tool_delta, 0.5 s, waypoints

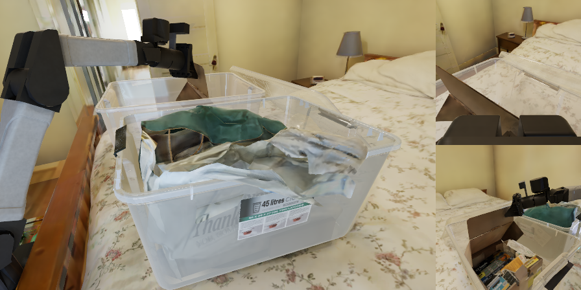R -91 161 835, 51 26 82, 85 2 -53, 0. Camera 397, -4 46 89, 100 8 0

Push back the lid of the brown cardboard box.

R479539538498502498515
